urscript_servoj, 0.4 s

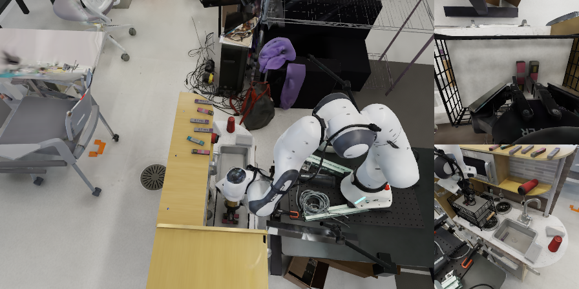R joints 7 38 9 -118 -1 158 13, 562 174 156, 0 11 -99, -3 99 11, 26. Camera 572 594 1469, 6 -51 -86, -99 -12 0
servoj([0.1164, 0.6674, 0.1495, -2.0651, -0.0145, 2.7554, 0.2233])
rq_move(179)

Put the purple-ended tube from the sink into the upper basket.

servoj([-0.0603, 0.4228, 0.1964, -2.2656, 0.0511, 2.6936, 0.0515])
